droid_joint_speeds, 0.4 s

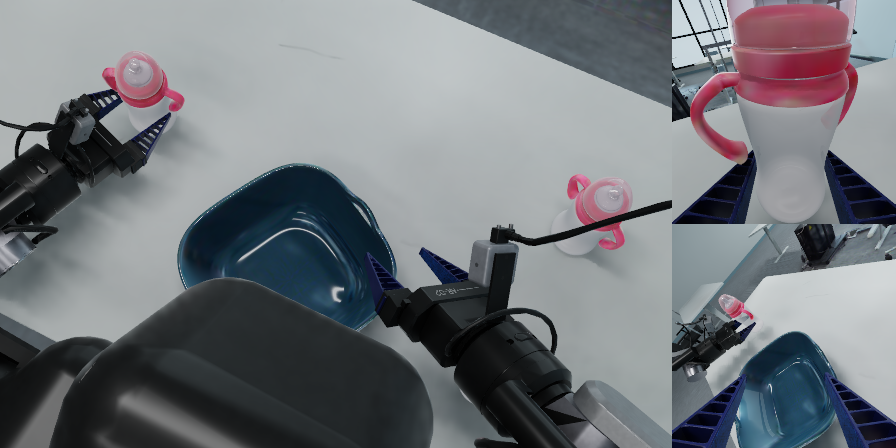R joints -30 -77 50 -141 -26 19 -19, 321 -30 240, 49 77 -40, 56 -63 -54, 80. L joints 8 52 -18 -77 20 -35 72, 415 388 101, 95 -30 -12, -32 -94 -15, 60. Camera 90 -62 1037, 28 14 -95, 44 -90 0

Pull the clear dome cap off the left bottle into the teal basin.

[0.00, 0.00, 0.00, 0.00, 0.00, 0.00, 0.00, 0.23, -0.03, 0.07, -0.01, -0.15, -0.09, 0.12, 0.10, 0.81]
